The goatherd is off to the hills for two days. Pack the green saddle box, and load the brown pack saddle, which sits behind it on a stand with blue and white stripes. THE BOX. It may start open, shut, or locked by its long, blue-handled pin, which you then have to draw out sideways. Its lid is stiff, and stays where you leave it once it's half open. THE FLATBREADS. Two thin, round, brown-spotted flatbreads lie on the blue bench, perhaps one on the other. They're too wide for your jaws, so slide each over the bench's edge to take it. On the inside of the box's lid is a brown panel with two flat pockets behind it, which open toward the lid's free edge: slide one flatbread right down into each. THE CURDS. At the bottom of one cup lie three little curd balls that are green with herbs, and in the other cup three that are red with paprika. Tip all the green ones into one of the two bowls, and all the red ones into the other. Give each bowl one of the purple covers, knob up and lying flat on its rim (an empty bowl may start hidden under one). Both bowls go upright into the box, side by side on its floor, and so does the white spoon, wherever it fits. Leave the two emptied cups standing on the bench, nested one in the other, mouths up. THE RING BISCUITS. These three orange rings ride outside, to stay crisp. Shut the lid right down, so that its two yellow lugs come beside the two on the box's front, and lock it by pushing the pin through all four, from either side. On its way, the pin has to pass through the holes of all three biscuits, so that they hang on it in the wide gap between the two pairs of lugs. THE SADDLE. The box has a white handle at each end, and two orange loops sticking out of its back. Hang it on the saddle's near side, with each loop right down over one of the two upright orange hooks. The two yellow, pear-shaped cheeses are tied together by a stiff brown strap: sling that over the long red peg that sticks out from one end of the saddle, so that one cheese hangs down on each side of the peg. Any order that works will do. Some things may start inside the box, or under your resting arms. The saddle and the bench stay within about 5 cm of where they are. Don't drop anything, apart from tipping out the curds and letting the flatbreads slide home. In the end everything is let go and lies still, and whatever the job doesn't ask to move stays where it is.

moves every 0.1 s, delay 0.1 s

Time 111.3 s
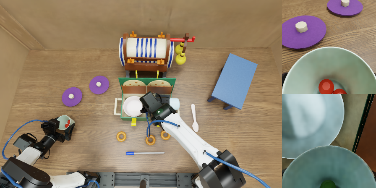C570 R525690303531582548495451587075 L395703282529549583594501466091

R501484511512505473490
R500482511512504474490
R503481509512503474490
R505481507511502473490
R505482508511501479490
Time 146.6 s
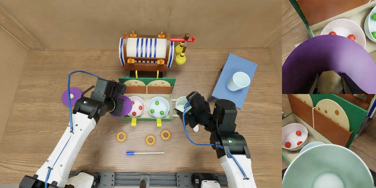C570 R540660296448560561576499565075 L472676298522593531591491460026

R517486511502497501490 L517512502503485504490
R518485512502497501490 L515513505503484504490
R521484513501498502490 L517516507504483504490
R528483518502499501490 L524519505504484504490
R517487511502498501490 L514514504503486504490
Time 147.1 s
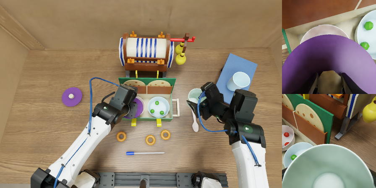C570 R552656303450560563578500562075 L485682297518592535595493470026

R517487511502498501490 L506511509505487503490
R521486512501499502490 L503510516507488502490
R529484518 L505513516507490502490
R518489511 L502511511504492503490
R518488511502498501490 L498506507503494503490
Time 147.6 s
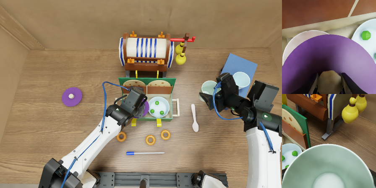C570 R565651310452560564580500560075 L491688300515591540597494478026

R521487511502499501490 L496500507503495503490
R530484517502501501490 L496499506504495503490
R519490510 L496499507504495503490
R519491510 L496499506504495503490
R523489511501499502490 L497499505503497502490
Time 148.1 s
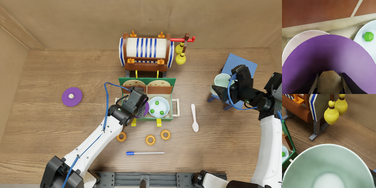C570 R576648316454560566582500557075 L490688300513590541598495480026

R532486516502501502490 L498500503502498501490
R520491510 L499500502
R519491510
R523489511500499502490
R532488516501501501490
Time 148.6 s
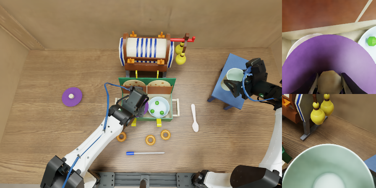C570 R588644321456560567584500555075 L490688302510590543598497483026

R522492511
R518494509
R516493508501499502490
R519494510
R516496508501500502490
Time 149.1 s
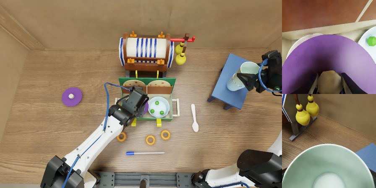C570 R600641326459560569585499552075 L490688302510590543598497483026

R511497506
R506501504
R502504503501499503490
R501507502500499503490
R500508502500499503490
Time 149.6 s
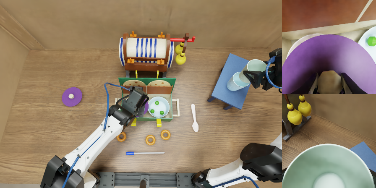C570 R606641329460559570586498551075 L490688302510590543598497483026

R501511502499499504490
R501514501498499504490
R500514501498499504490
R498511500498499504490
R496509499498499504490
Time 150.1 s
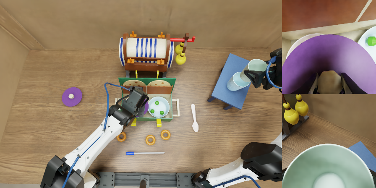C570 R608642330461559571586497551075 L490688302511590543598497483026

R496509499498499504490
R496509499498499504490
R496509499498499504490
R496506499499499504490
R497504500
R498502500
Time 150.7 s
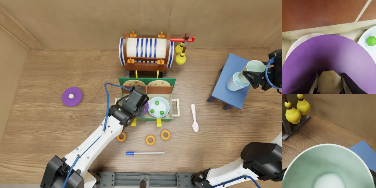C570 R607644329458559570586500551075 L490688301511590543598497483026

hold
hold
hold
hold
R499507498 L496508502499499501490
R498513496 L493516505498498501490
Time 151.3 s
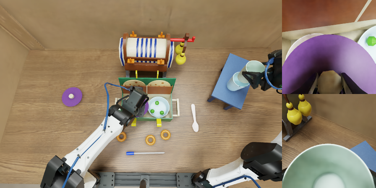C570 R607645330457558570586501552075 L490688302511590543598496483026

R498518495 L492521506
R498513496502501498490 L492522506
R498506496503501497490 L491517507501499501490
R497502495503501497490 L490514506502499501490
R498503497503501497490 L494506502505500501490
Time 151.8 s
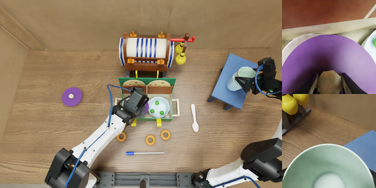C570 R607659330456559568585504552075 L490696303511590543598496483026

R499507498502501497490 L498500500507501501490
R499500497 L497497499508501501490
R499496497 L495495499509500502490
R499496497 L488493501510499502490
R499496497 L483494503510498502490
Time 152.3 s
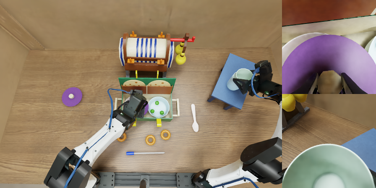C570 R607663330456557569585502552075 L490700303512586550598496483026

R499496497 L483493503507498503490
R499496497 L483494503507499503490
R500496497 L482496504508499503490
R500496498 L486496503508500503490
R501496498 L491495501508500503490
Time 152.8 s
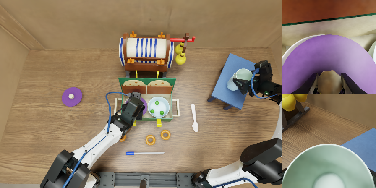C570 R607663330457557570586501552075 L488701304513581557598497482026

R501496498 L494495500507500503490
R500496499500500500519 L493498502505499504490
R499497500501500500519 L493500502503499504490
R500496501501499500512 L493503502502499504490
R500496501 L493504502502499504490
